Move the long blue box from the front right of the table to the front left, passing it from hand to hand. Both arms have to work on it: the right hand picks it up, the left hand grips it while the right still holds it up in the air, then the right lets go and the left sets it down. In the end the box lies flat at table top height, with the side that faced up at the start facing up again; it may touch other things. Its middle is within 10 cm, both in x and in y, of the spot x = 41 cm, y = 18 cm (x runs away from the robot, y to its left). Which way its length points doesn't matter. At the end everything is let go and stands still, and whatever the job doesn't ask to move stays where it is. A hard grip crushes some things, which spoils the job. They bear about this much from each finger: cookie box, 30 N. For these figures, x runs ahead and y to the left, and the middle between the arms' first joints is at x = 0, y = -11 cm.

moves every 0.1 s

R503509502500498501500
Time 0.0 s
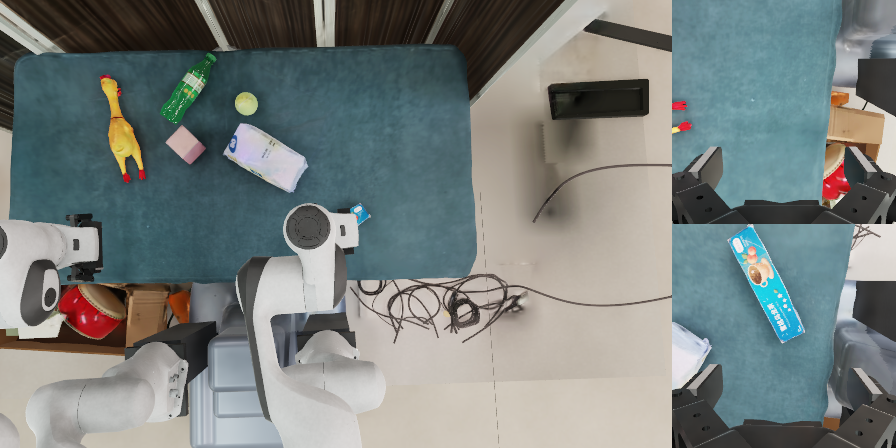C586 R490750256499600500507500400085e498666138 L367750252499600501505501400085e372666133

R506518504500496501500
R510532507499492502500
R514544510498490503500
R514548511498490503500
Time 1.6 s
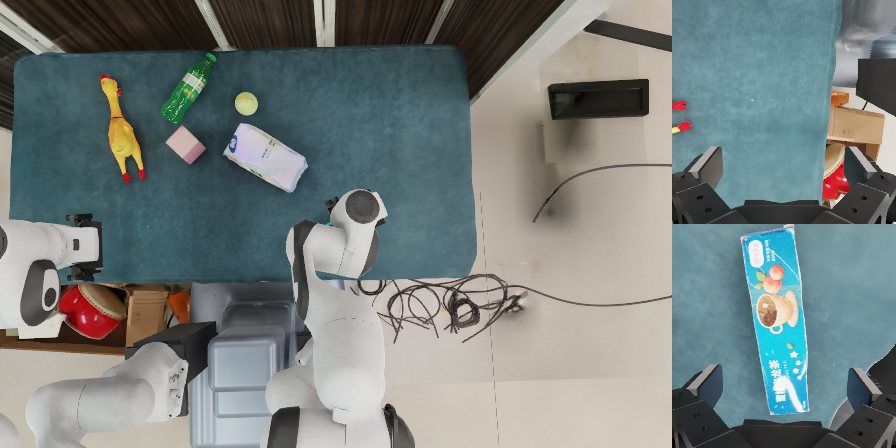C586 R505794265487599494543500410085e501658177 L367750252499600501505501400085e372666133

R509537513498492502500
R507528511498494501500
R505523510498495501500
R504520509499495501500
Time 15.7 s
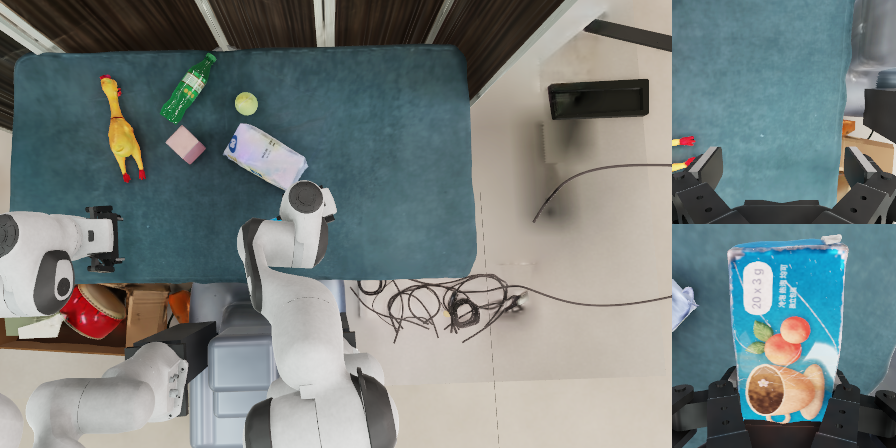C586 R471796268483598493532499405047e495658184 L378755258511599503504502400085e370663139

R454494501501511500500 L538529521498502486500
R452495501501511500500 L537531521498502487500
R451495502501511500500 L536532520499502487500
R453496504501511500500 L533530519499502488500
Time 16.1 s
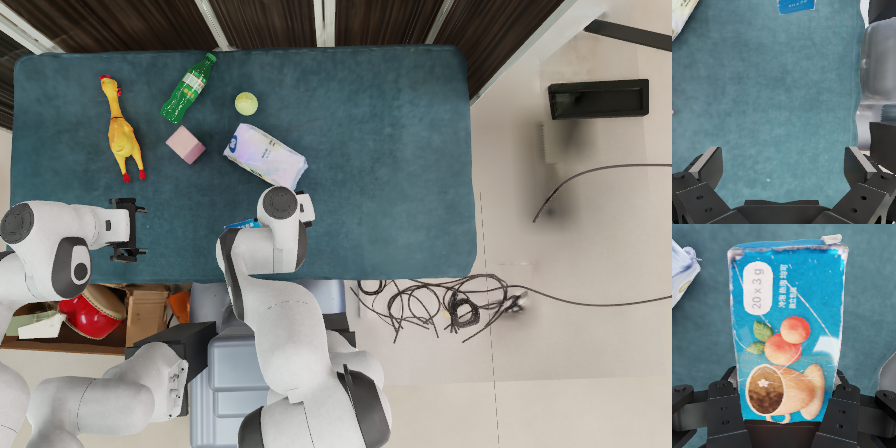C586 R458795267483598496523500403047e492658183 L389763263523597502503501400085e368660150

R451497505500511500500 L530532517499502490500
R450498507500511500500 L528535515499502492500
R451500508500511500500 L526534513499501493500
R449502508500511499500 L525538511499501494500
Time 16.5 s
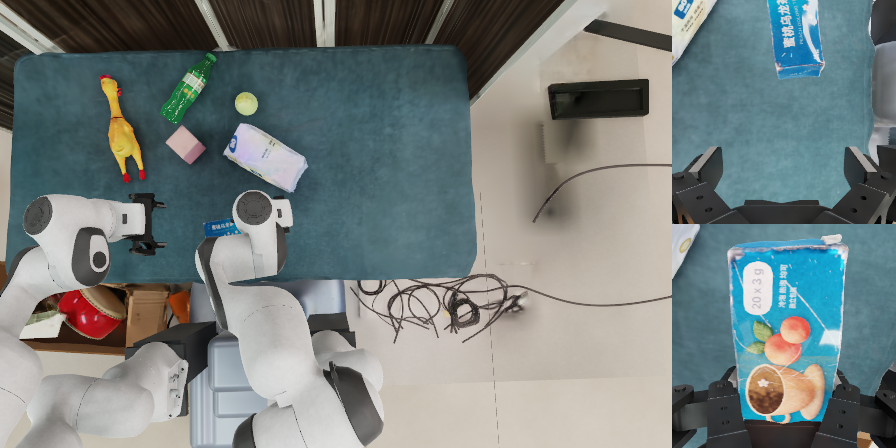C586 R445793267482598498514501401047e490659184 L397772266530595501503501400085e368658160

R448504508499511499500 L524541509499501495500
R455504508499510500500 L519536507499501496500
R463505509499508500500 L516536505
R472504509500506499500 L513534504
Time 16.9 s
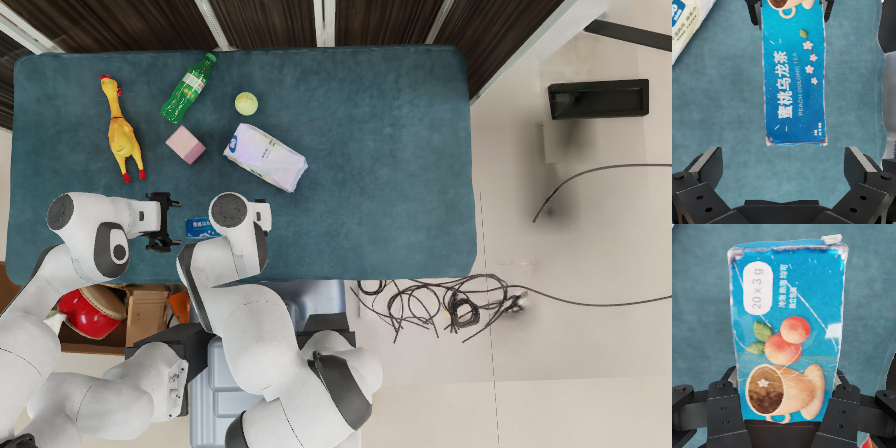C586 R434793267482598499506500400047e487659186 L402782268533594500502500400085e370658169

R478504508500505499500 L511531503
R481503508500505499500 L510527502
R485503507500503499500 L509523501
R488503507 L508520501
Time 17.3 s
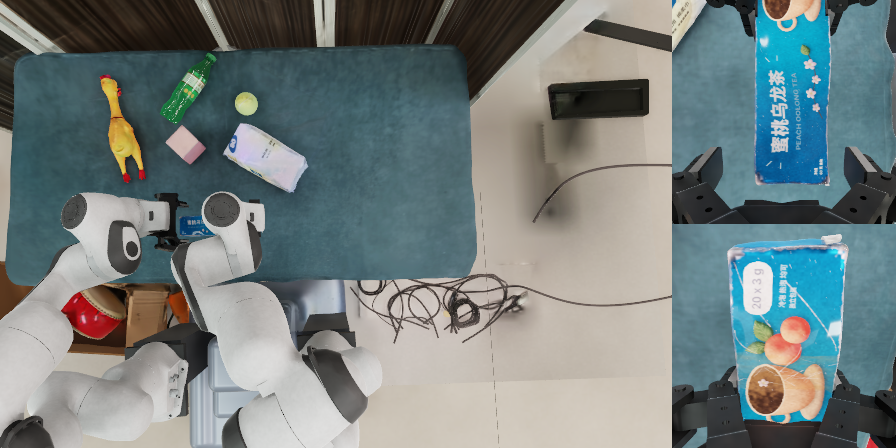C586 R431793267482598499503500400047e486660188 L404788268533594500502499400085e371658175

R491503507 L507517501
R492503506 L506516501
R492503506 L506515501
R493503506 L506516501
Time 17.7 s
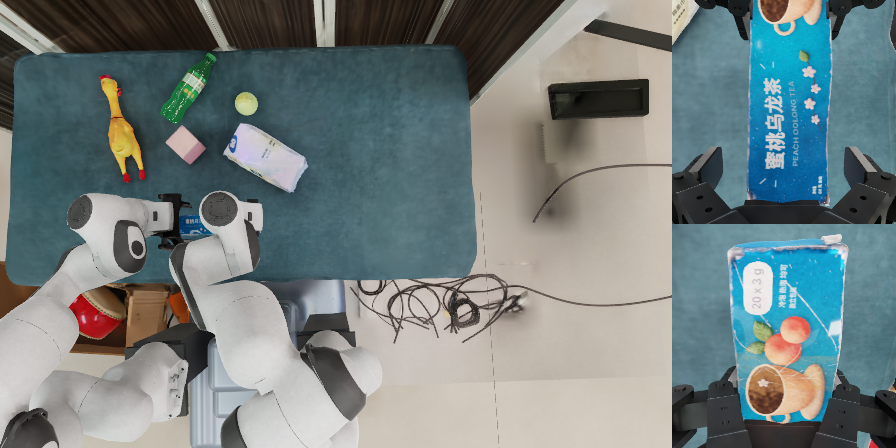C586 R429793268482598499502500400047e485660189 L405791268534594500502499400085e372659178

R496502505 L507515501
R499502503 L506513501
R502500502 L505510501
R503499501 L504507501
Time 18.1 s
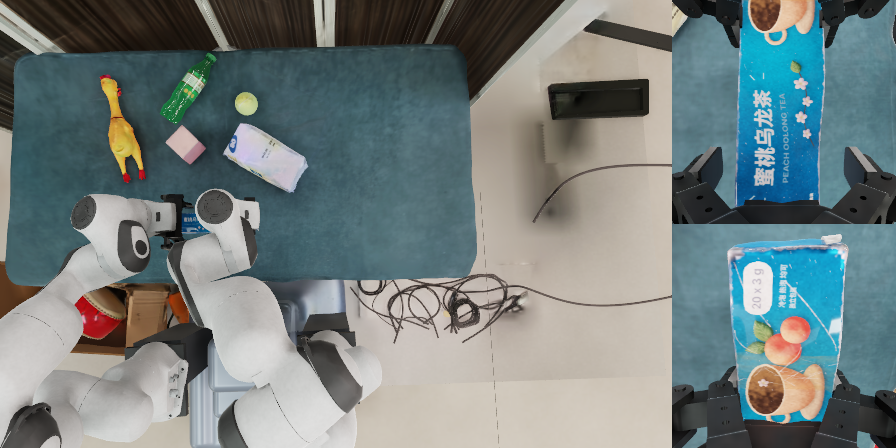C586 R428794269483598499502500400047e484660191 L406793268533594500502499400085e373659180

R502498500 L504506501
R501498499 L504505501
R500498498 L504505501
R500498498 L503505501
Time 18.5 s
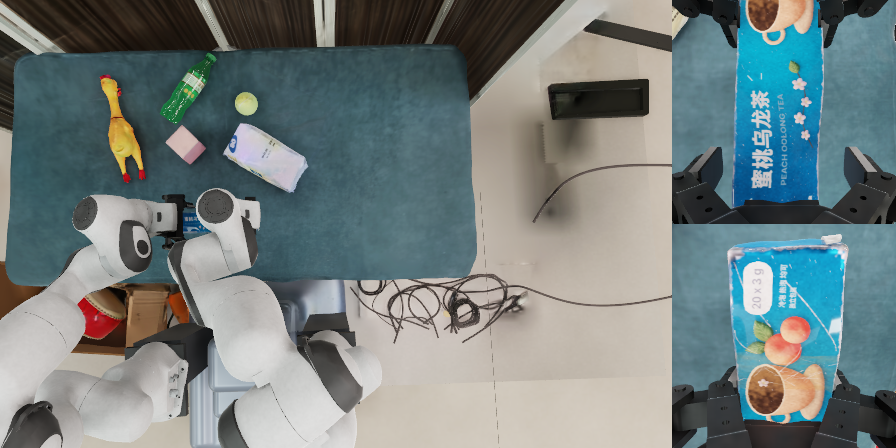C586 R428794269483599499502500400047e484660191 L407794268534594500502500400085e373659181

R500498498 L501503501
R501498499
R501498499
R501498499 L500498502
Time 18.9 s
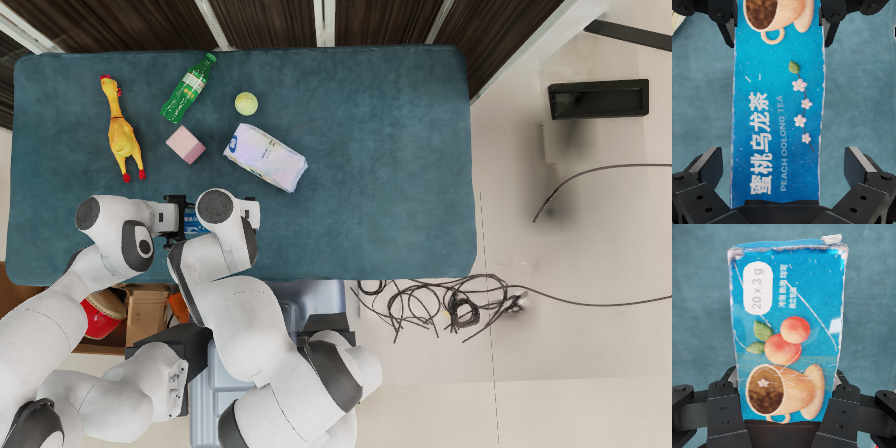C586 R428794269483599499502500400047e484660191 L407795268534594500502500400085e374659182

R501498499 L500498501
R501498499
R501498499
R501498499
R501498499
R501498499
R501498499
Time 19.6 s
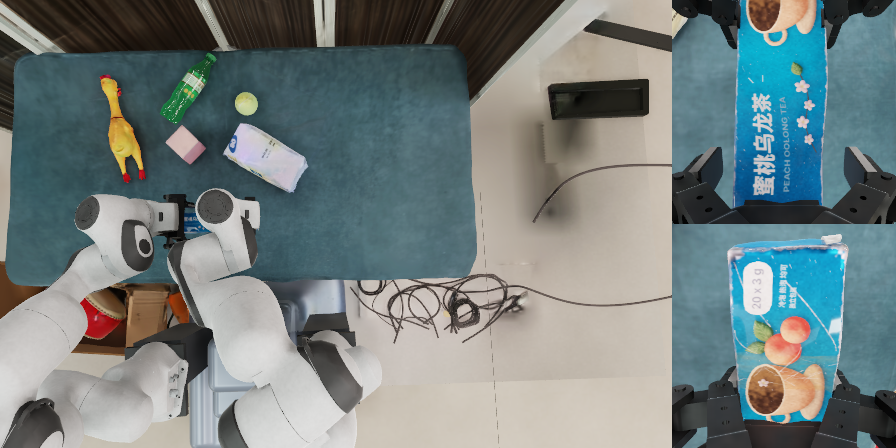C586 R428794269483598500502500400047e484660191 L407795269534594500502500400085e374659182

R501499498
R501500498
R502500498
R502501498
R501501498
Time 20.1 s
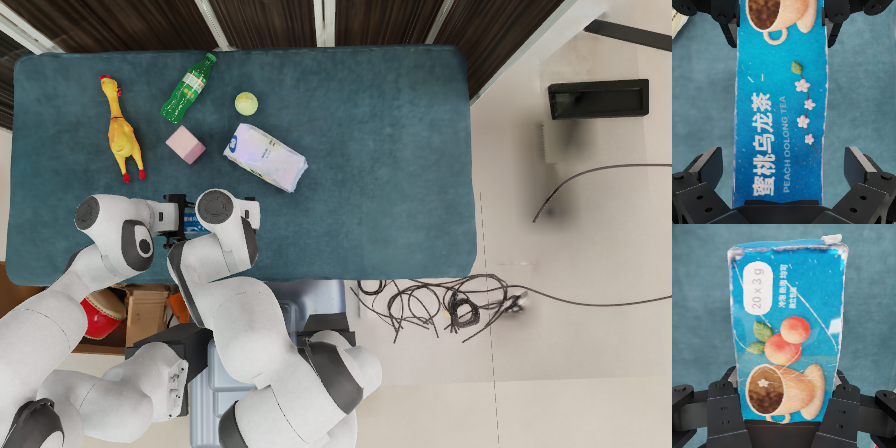C586 R428794269483598500502500400047e484660190 L407795269534594500502500400085e374659182

hold
hold
hold
hold
L500499499500500500461
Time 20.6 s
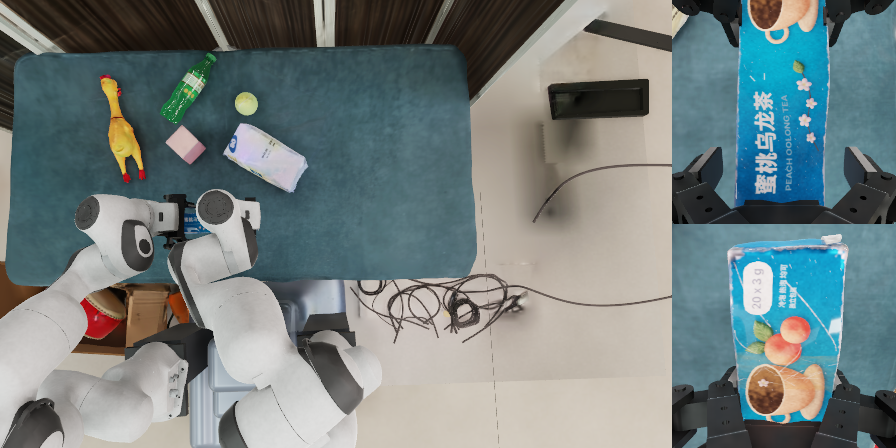C586 R428794269483599500502500400047e484660190 L407795269534594500502500400085e374659182

L500499500500500500461
L499499500500500500462
L499499500500500500477
L499499500500500500492
